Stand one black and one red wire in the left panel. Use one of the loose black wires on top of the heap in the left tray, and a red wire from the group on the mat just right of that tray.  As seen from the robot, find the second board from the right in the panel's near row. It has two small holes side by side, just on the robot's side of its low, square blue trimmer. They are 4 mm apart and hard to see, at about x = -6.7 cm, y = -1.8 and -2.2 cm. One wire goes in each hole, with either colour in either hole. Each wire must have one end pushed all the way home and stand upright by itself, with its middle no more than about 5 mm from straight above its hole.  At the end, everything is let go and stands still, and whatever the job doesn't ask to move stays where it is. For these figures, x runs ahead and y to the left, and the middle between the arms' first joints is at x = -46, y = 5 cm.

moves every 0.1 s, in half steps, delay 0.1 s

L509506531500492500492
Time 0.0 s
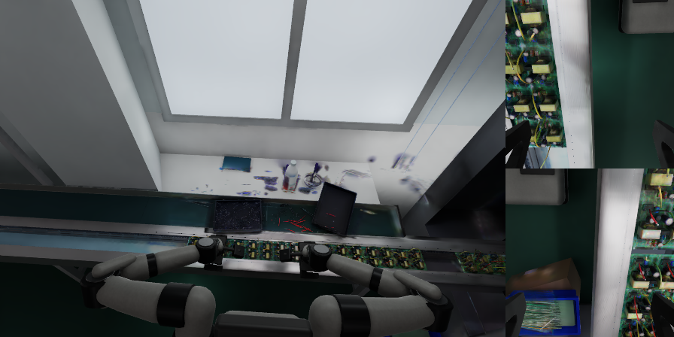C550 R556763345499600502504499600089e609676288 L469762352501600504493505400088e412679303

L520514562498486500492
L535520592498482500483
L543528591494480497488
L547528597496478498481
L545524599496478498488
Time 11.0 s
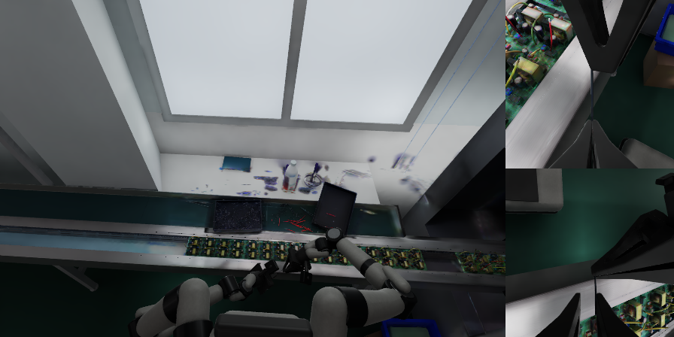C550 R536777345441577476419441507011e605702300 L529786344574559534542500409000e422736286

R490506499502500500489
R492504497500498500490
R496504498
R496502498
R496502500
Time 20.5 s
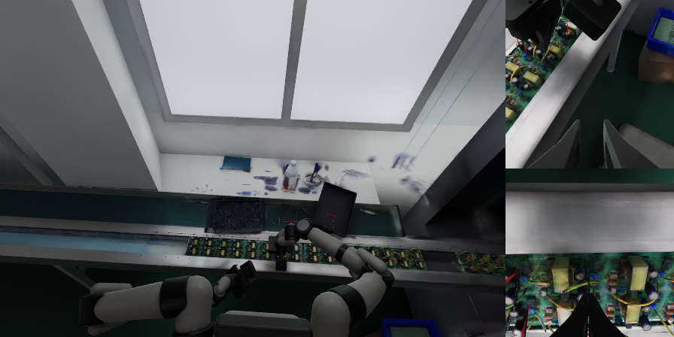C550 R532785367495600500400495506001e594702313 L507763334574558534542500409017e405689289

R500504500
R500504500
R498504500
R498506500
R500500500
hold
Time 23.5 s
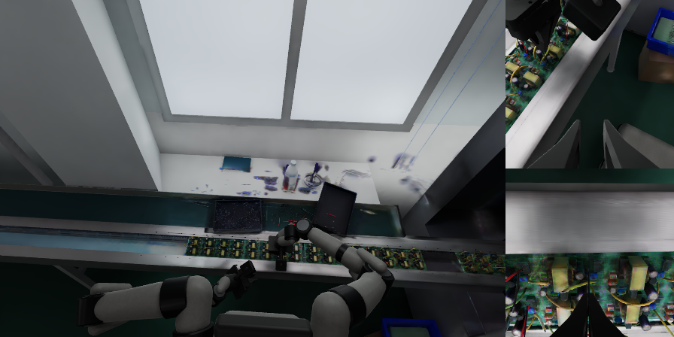C550 R532785367495600500400495506001e594701313 L507763334574558534542500409017e405689289

R498504500
R498504500
R500504500
R500500500
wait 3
R500496500
R500490500
R500486500
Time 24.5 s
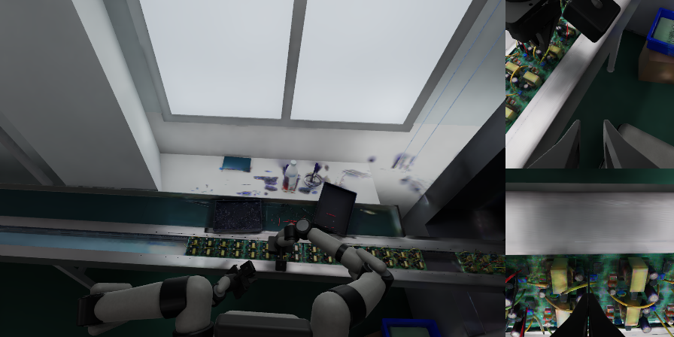C550 R531786366494600500400494505001e594701313 L507763334574558534542500409017e405689289

R500484500
R505484492
R508486485
R509494489
R507502495
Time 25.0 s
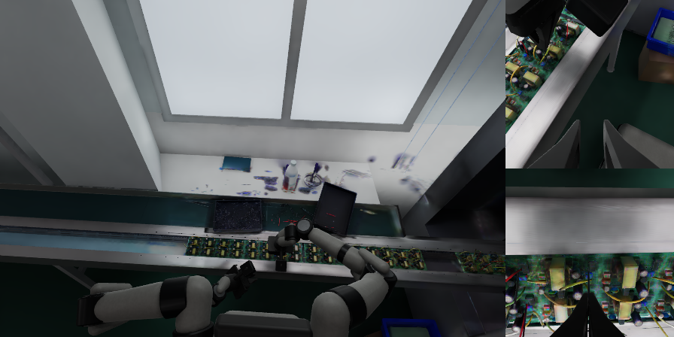C550 R531783365493600500400493505001e595700312 L507763334574558534542500409017e405689289

R504506504
R501510508
R501510510
R495508508
R496504504
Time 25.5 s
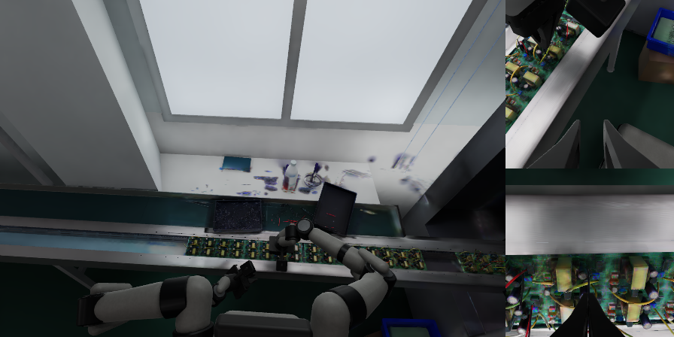C550 R532785366495600500400495506001e594700312 L507763334574558534542500409017e405689289

hold
hold
hold
R500502502
hold
R500502502
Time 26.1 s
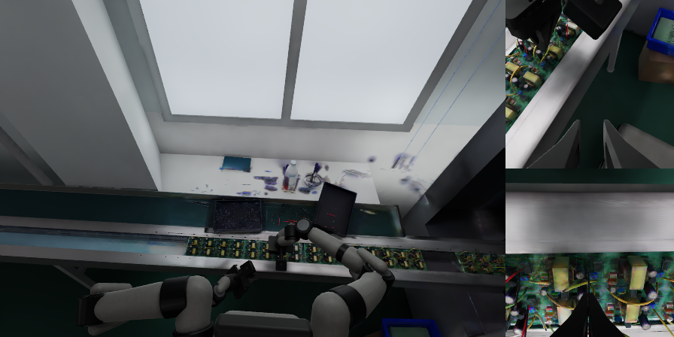C550 R532785367495600500400495506001e594701313 L507763334574558534542500409017e405689289

R498504500
R498504500
R500504500
R500504500
R500504500
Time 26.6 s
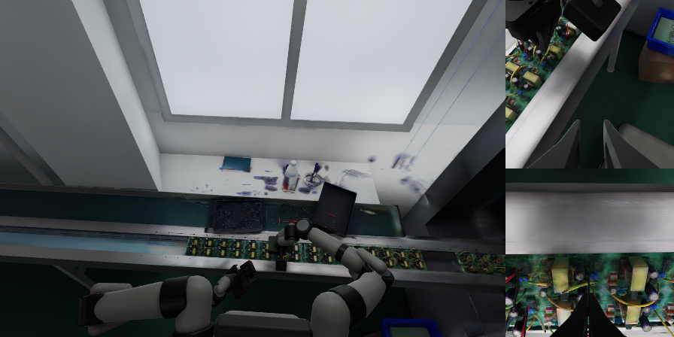C550 R532786367495600500400495506001e593701313 L507763334574558534542500409017e405689289

R498504500
R498504500
R500500500
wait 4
R500500500
R498502500
R498504500
R498506500
R498506500
R500500500
R500500500
hold
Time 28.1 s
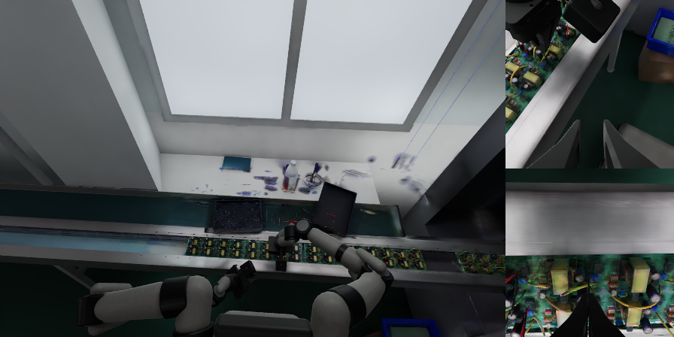C550 R532786367495600500400495506001e593702313 L507763334574558534542500409017e405689289

hold
R500500502
R500502500
hold
R500504500
R500506500
R500506500
R500506500
R500506500
R500506498
R500500500
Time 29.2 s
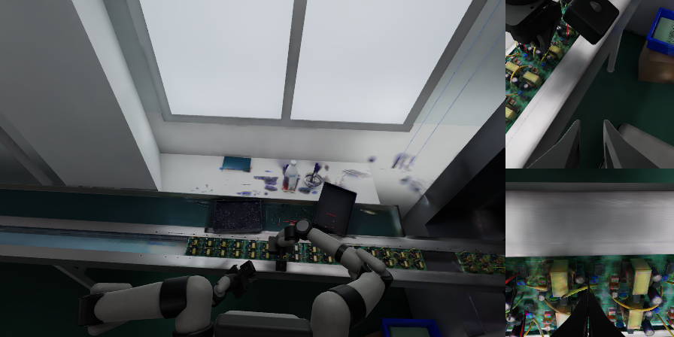C550 R532787367495600500400495505001e593702313 L507763334574558534542500409017e405689289

hold
hold
hold
R500502500
R500504498
R500504498
R500506498
R500508498
R500500500
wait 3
R502500500500500500514
R502500500500500500508
hold
hold
R502492500
R504484500
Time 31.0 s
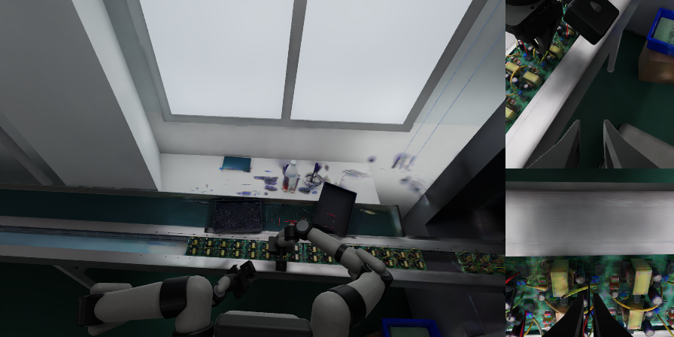C550 R532787367494600500400494506006e593701313 L507763334574558534542500409017e405689289

R502470500
R506456501
R504446502502500498521
R504442502502500498521
R502464500500500500512
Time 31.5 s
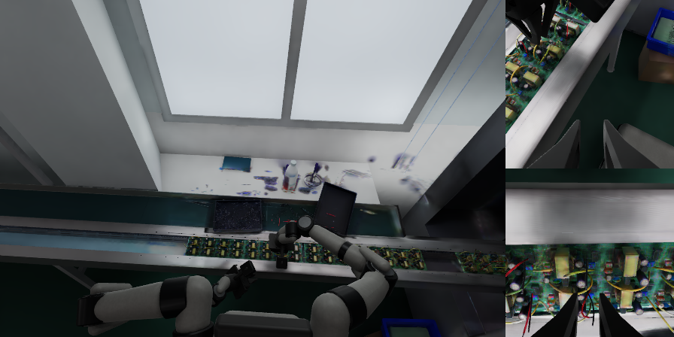C550 R532777367494600500400494505025e595697313 L507763334574558534542500409017e405689289

R504486502
hold
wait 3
R513484513500514498500 L502488500514524503500
R523468528500530498500 L502476500525548508500
R541474552500544496500 L499476510531556511500
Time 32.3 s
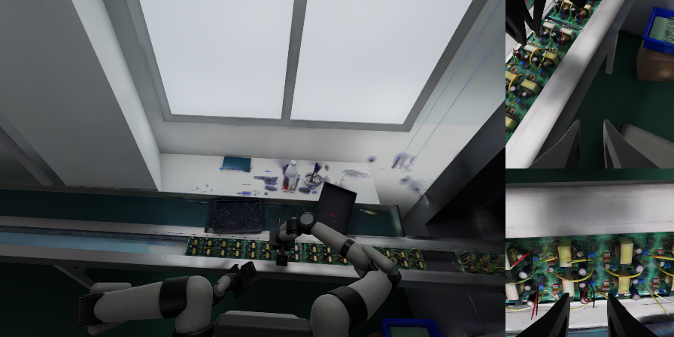C550 R534774369494600499401494516026e596694312 L509761333578557527527508404017e405687290

R548484567500550498500 L498482524531554511500
R550498569500554498500 L502488524529556511500e513478527
R546502565498554498500 L508490525531556511500e517486536
R542502564498552498500 L509488529533558511500
R538506562498552498500 L511488529531558509500
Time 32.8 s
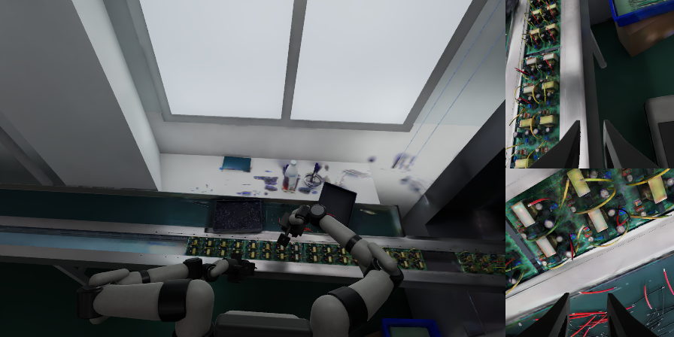C550 R549771388498600502422497563026e595694314 L509757340580561501472538412017e408683296

R536508560498552500500 L508498525529556511500
R536506560498552500500 L510496525529556511500
R536506560498550500500 L509494527531558509500
R534506560498548500500 L508496525531558509500
R524506546498538500500 L508500525529556511500
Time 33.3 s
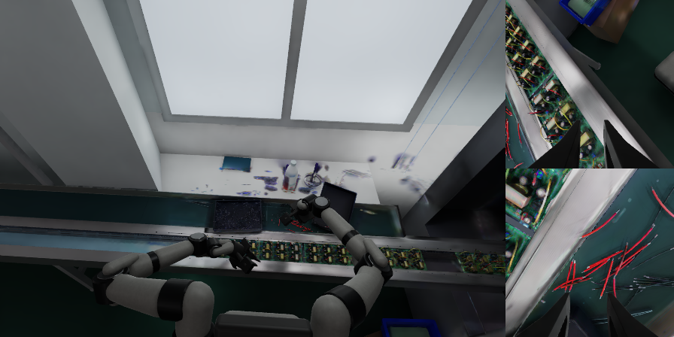C550 R560772402500600501455499589026e590696318 L510757346571569482435552444017e412688306

R515506536498530500500 L510498525529556511500
R506504523500518500500 L509496527531556511500
R504502517500512500500 L509496527531556511500
R501504508500506500500 L510496523525546508500
R500502504 L508498519520536506500
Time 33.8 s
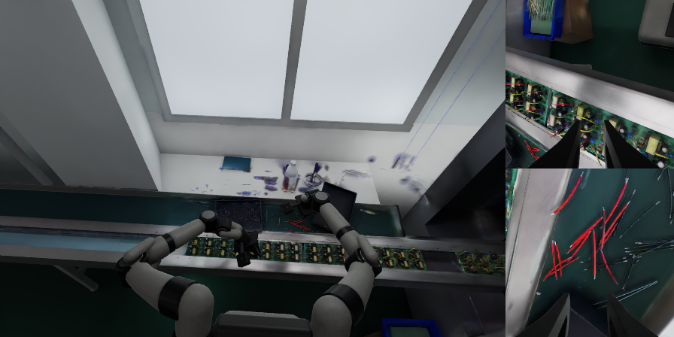C550 R563772408500600501471499596026e586698321 L512756353553580472416554495017e420693317

R496502502e493490505 L503500508510518505500
Re493490505 L499502506504504502500
R498498504
R495494508
R500496504
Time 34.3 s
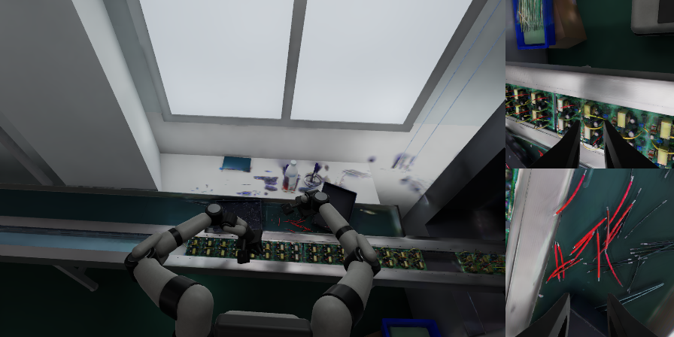C550 R563773407500600499471501596026e585697322 L513756354550582471415553504017e424694320

R498498502
hold
hold
hold
hold
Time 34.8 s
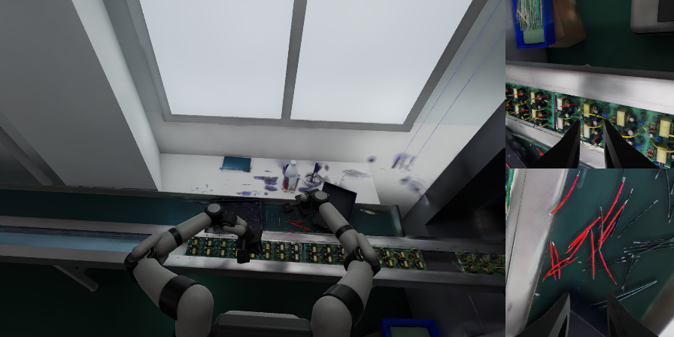C550 R562772408500600500471500596026e585697322 L512756354550582471415553504017e424694320

hold
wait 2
R500532502506498503488
R500564504514496503488
R504580498512494503490
R507582493508494505500
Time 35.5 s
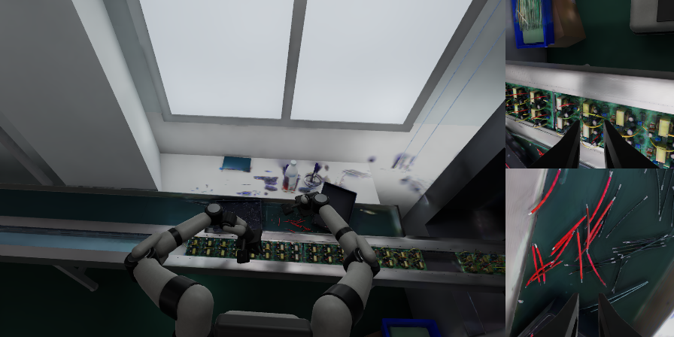C550 R563780410498600509470491595013e585700322 L512756354549582471415553504017e424694320

R510552501508496505500
R505530507506496503500
R505516507504498500500
R499510506504498502500
R498506502
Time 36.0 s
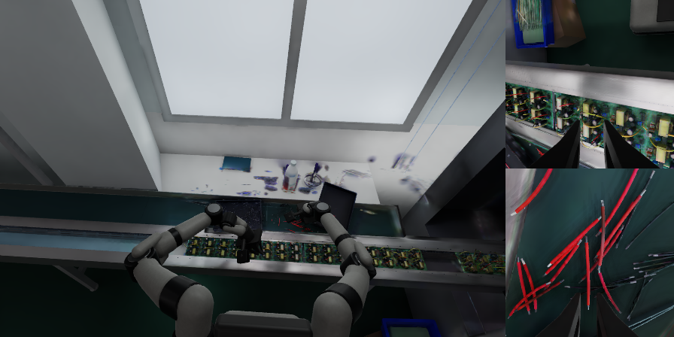C550 R566788411496599514468486594011e584705321 L512756354549582471415553504017e424694320

R498506498
R498506496
R498504498
R498504498
R498504498
R498504498
hold
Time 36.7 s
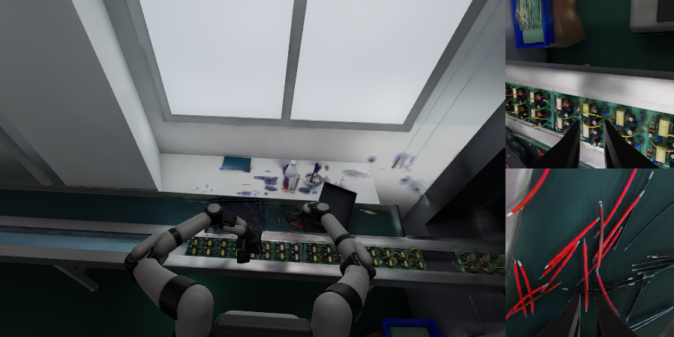C550 R566789410496599513468486594011e584705321 L512756354549582471415553504017e424694320

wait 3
R500502498
R502504498
R506508497
R508506497
R508506499
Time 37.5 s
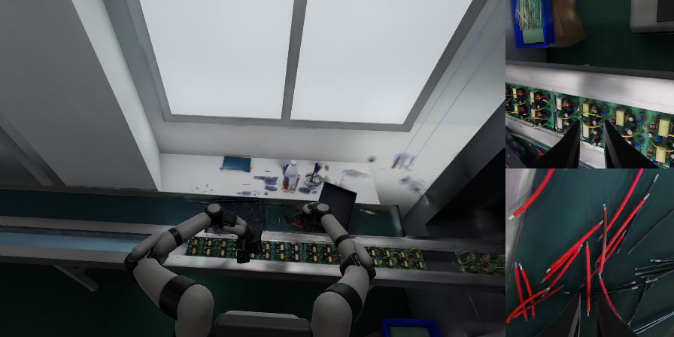C550 R565790410495599514467486593011e584706321 L512756354549582471415553504017e424694320

R508506501
R508506501
R500500500
R500500500
hold
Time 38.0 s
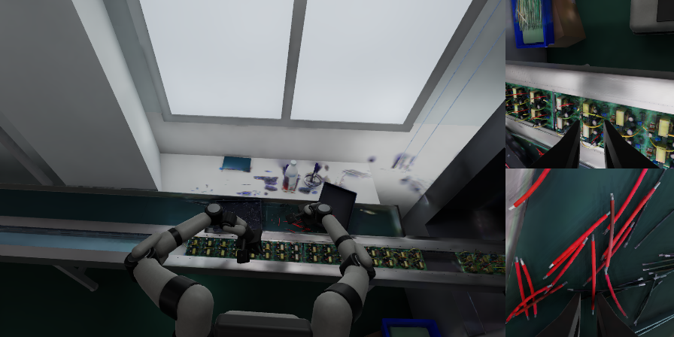C550 R567791410496599513467486593011e584706321 L512756354549582471415553504017e424694320

hold
R502498500500500500489
R502502500500500500489
hold
hold
hold
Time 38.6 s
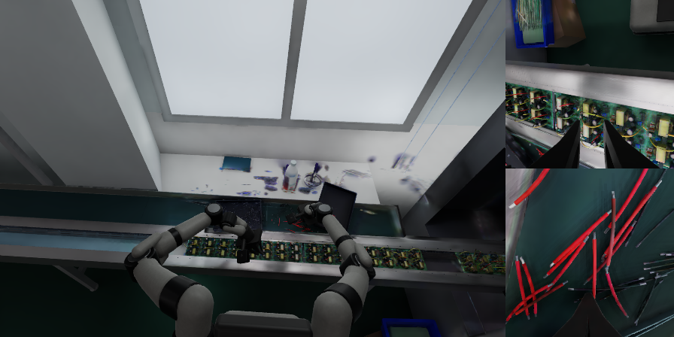C550 R567791410496599513467486594000e584706321 L512756354549582471415553504017e424694320

hold
R498504498
R498508498
R500510498
R500500500
R500500500
hold
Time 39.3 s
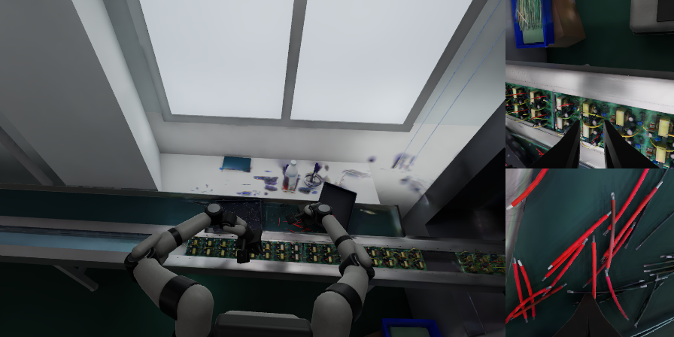C550 R567792410496599514467486593000e583706321 L512756354549582471415553504017e424694320

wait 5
R500500502500500500514
R500498504500500500511
R500498502500500500509
hold
R504500500
R504502502
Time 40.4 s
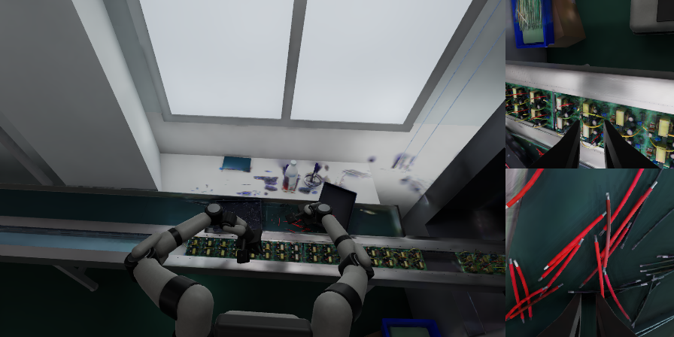C550 R567791411495599514467485593010e583706321 L512756354549582471415553504017e424694320

R506504503
R500500500
R500500500
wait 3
R500492500
R500482500
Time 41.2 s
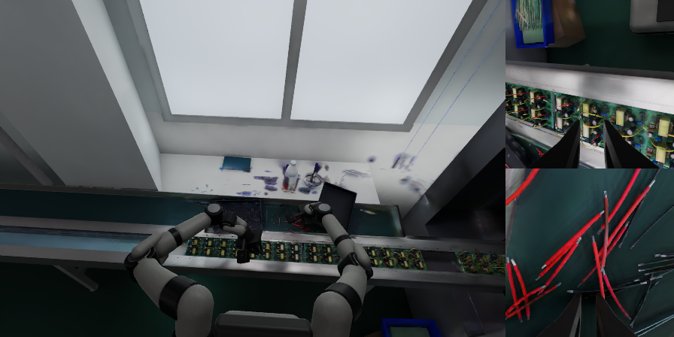C550 R567791411495599514467485593010e583706321 L512756354549582471415553504017e424694320

R498480504506488503500
R501478508514478505500
R507490511516476506500
R511504511512482503500
R509510509506490503500
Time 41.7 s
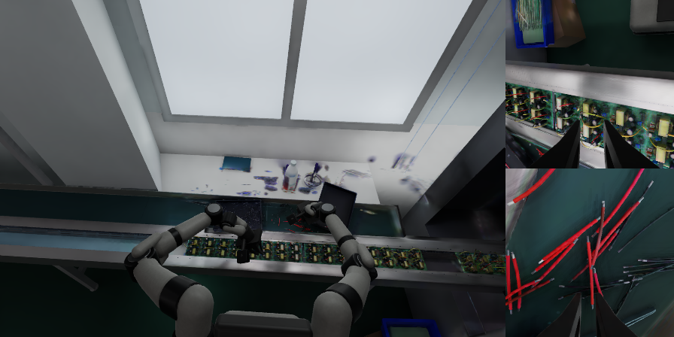C550 R567788413489597521454477586010e584706321 L512756354549582471415553504017e424694320

R502512504502494502500
R494510503
R498506504
R500504502
hold
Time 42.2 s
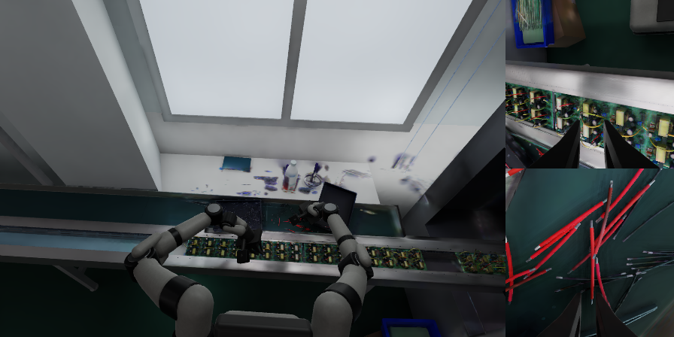C550 R568790414488597521452476584010e583706322 L512756354549582471415553504017e424694320

hold
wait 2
R500502502
hold
R500500504
R500502504
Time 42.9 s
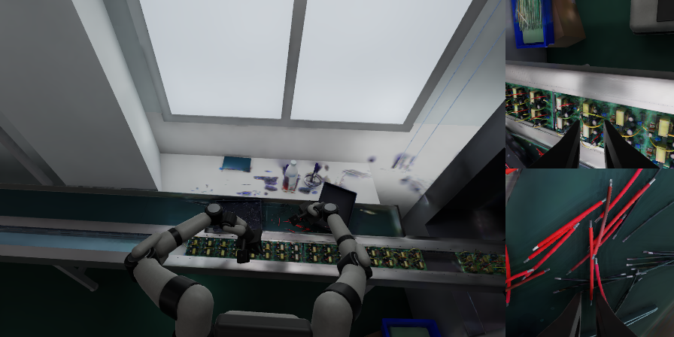C550 R568791414488597521452475584010e582707322 L512756354549582471415553504017e424694320

hold
hold
hold
hold
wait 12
R500500500500500500489
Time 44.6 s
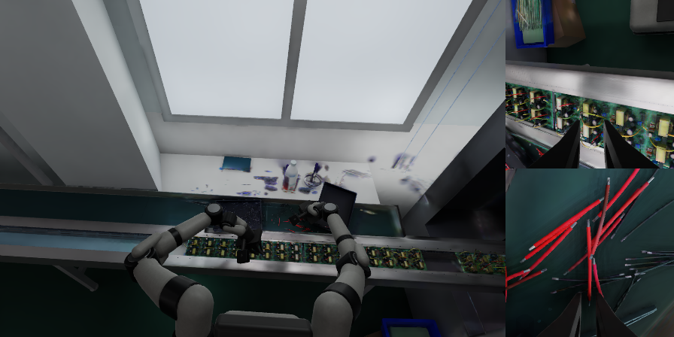C550 R568791415488597521452475584010e581707323 L512756354549582471415553504017e424694320

R500500500500500500489
R500500500500500500507
R500500500500500500508
R500500500500500500508
hold
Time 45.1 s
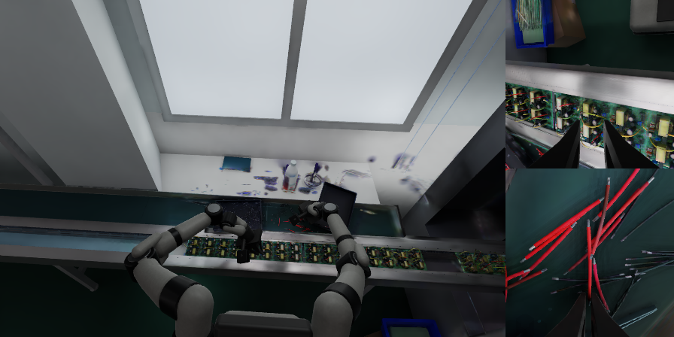C550 R568791415488597521452475584005e581707323 L512756354549582471415553504017e424694320

hold
hold
R502502502
R502502502
R502504502
R500504502
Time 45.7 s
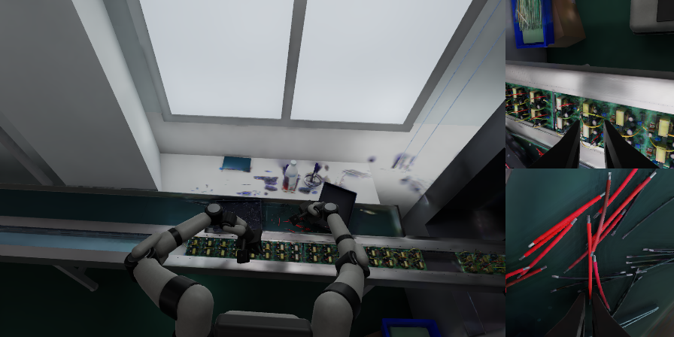C550 R568791415488597522452475584005e581707323 L512756354549582471415553504017e424694320

R500504502
R500504502
R500504502
R500506500
R500506500
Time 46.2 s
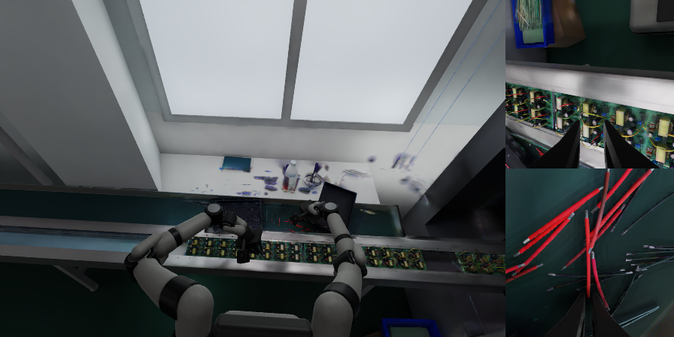C550 R569792416488597522452475584005e579707324 L512756354549582471415553504017e424694320

R502506500
R502506500
R500508500
R500500500
R500500500
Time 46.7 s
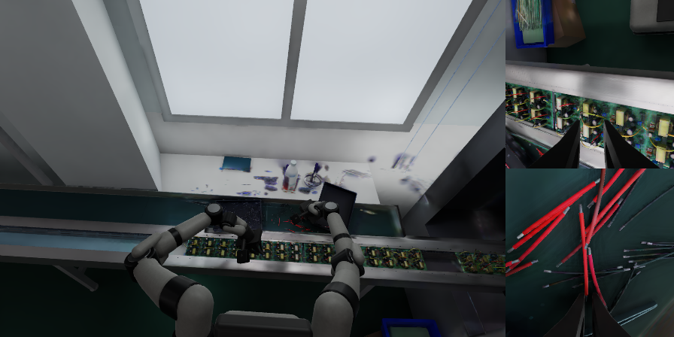C550 R569792417488597522452475584005e578707325 L512756354549582471415553504017e424694320

hold
hold
hold
hold
R498500498
R496498496
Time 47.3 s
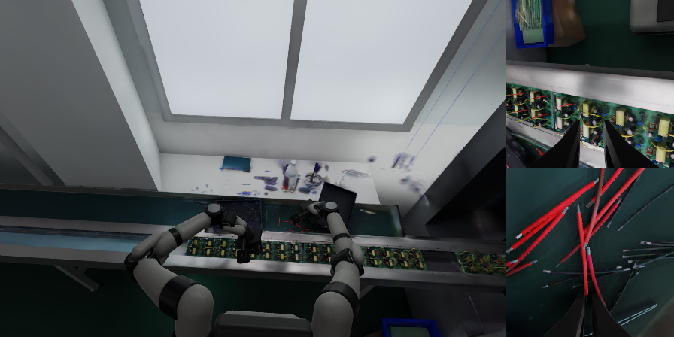C550 R569792417488597522452475584005e578707325 L512756354549582471415553504017e424694320

R497500494
R496500496
hold
R502500496
R502500498
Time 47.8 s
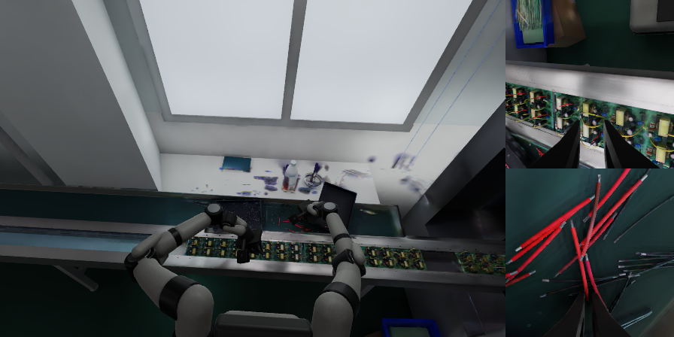C550 R567791416487597522452474584005e578707324 L512756354549582471415553504017e424694320

R504502498
R502502498
R504502496
hold
R504502498
hold
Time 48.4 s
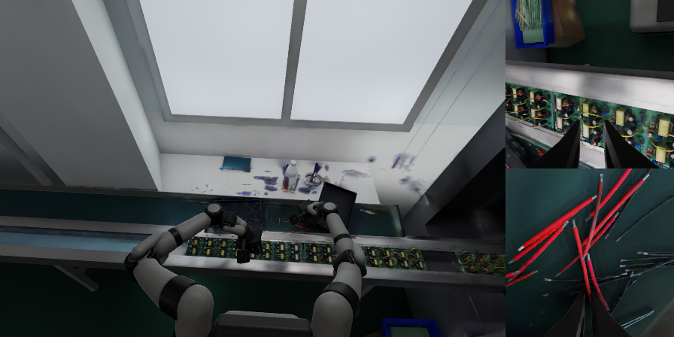C550 R567792416487597522452475584005e579707324 L512756354549582471415553504017e424694320

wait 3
R498500502
R498500504
hold
hold
R498500500502500500494
R498502500500500500494
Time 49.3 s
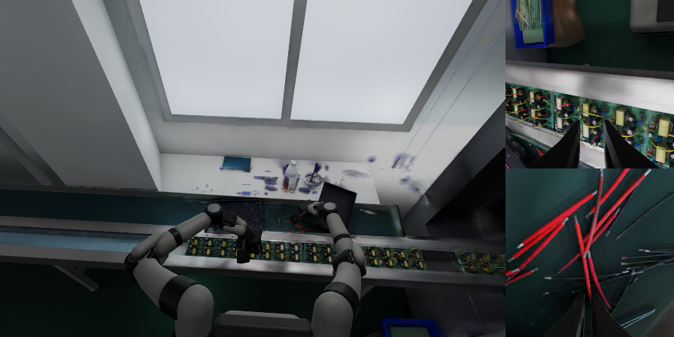C550 R568792416488597522452475584000e579707324 L512756354549582471415553504017e424694320

hold
hold
hold
hold
R500466498 L504504496
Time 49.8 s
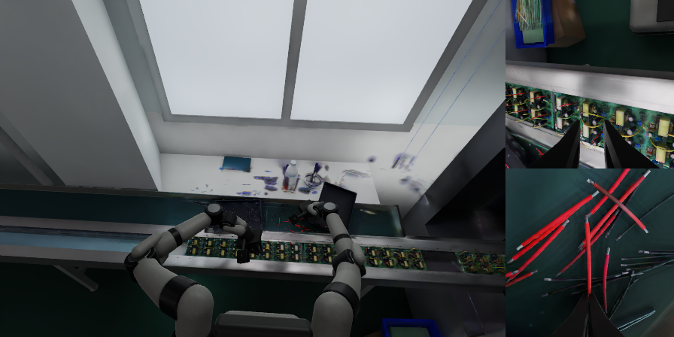C550 R568792416488597522452475584000e581706323 L512756354549582471415553504017e424694320

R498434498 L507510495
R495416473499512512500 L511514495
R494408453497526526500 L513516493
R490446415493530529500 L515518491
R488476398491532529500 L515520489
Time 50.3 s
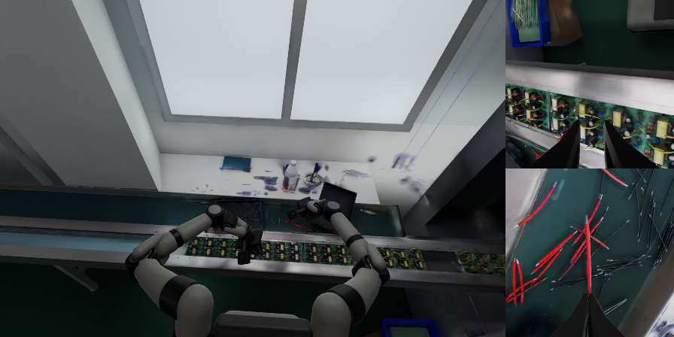C550 R560775406474594522468470590000e594699313 L513759354548583473414551505017e424696320

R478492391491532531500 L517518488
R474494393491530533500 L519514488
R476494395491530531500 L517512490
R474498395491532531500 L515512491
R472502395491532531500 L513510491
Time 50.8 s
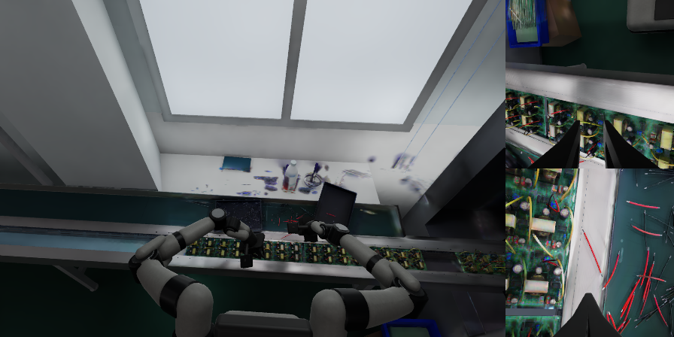C550 R549773377450583526505473596000e608690294 L515763352548583472414551505017e425699321

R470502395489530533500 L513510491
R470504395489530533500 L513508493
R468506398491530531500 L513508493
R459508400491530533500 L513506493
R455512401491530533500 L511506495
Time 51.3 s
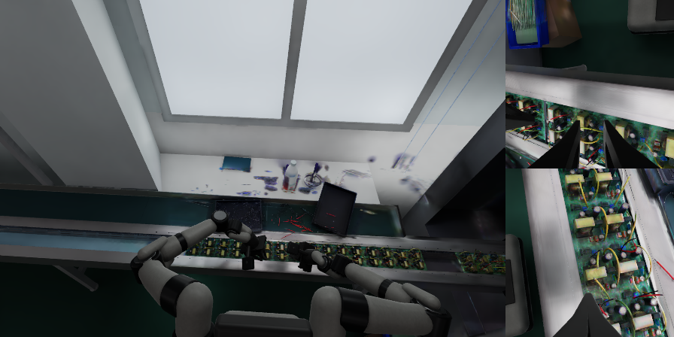C550 R541774354437570534533485593000e612688283 L516765352548583472414551505017e426701321

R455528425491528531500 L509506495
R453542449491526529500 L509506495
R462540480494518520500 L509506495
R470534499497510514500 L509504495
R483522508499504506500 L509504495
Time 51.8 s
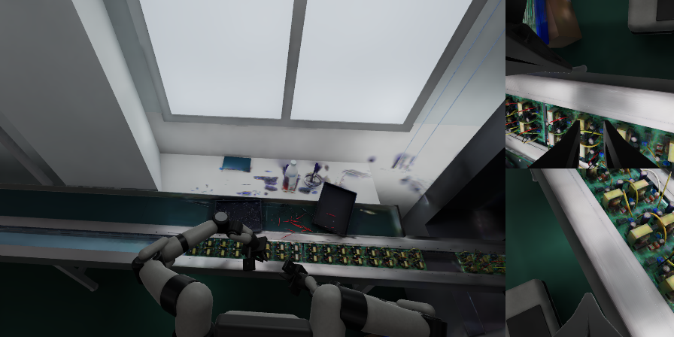C550 R531784343430558542551499586000e613695281 L517766351548583472414551505017e426702321

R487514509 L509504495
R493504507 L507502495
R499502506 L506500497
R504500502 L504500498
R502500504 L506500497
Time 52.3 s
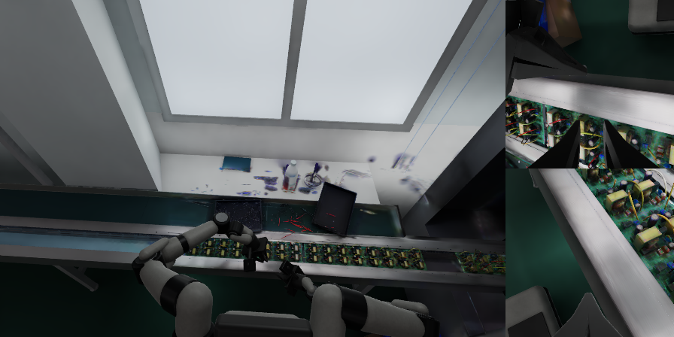C550 R529785343430557542551500586000e612699282 L517767351548583472414551505017e427702321

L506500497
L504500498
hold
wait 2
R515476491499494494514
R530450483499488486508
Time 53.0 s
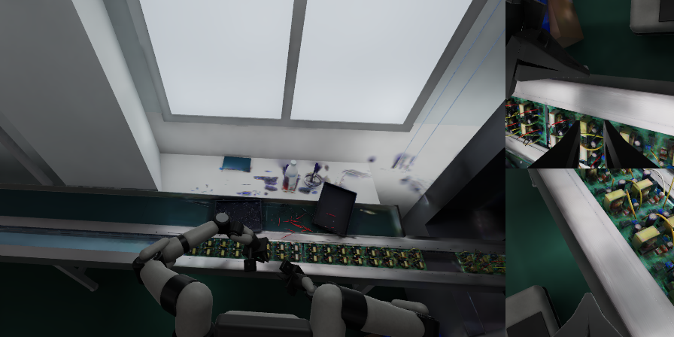C550 R530782343431560541550499587005e612693281 L518767351549583472415552505017e427702321

R544432498501476474510
R553436513501466464500
R546450545502462460510
R539466570502464460508
R526480581501462464511
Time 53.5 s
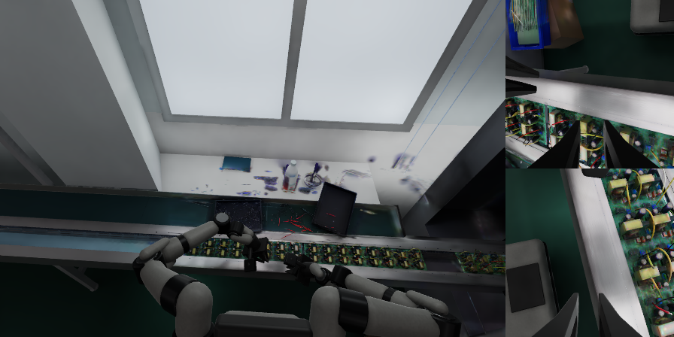C550 R541772349442578523524489597018e612682282 L518767351549583472415552505017e427702321

R519488578499462464507
R516494582499462464506
R510496583501462464500
R508506585501462464500
R504510583499462464500
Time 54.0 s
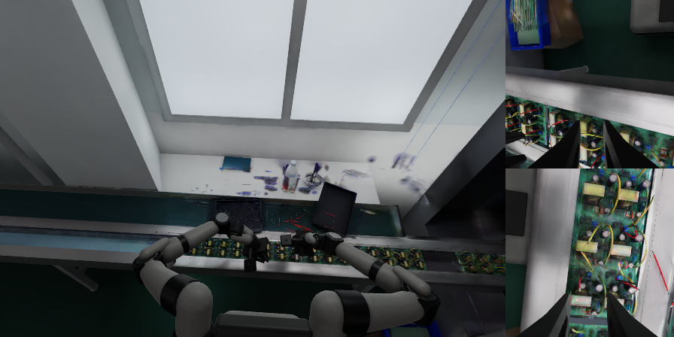C550 R548773369467594507487488599026e606687297 L518767351549583472415552505017e427702321

R502514581499462464500
R496516580499460464500
R493520576499464466500
R491520571499466468500
R491516555500478482500
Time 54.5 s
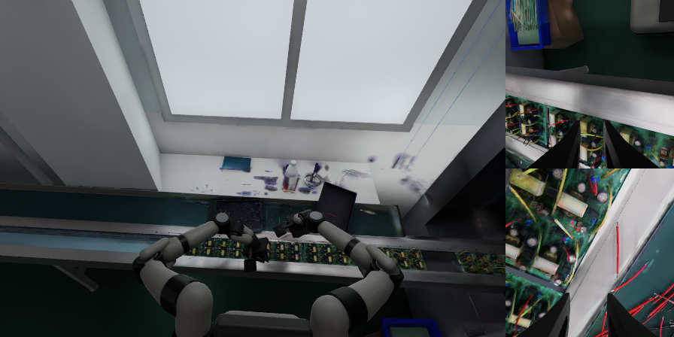C550 R549779390499600500454499589026e594694314 L518767351549583472415552505017e427702321

R492510541498492496500
R500508524
R505508515
R502510500
R496506498
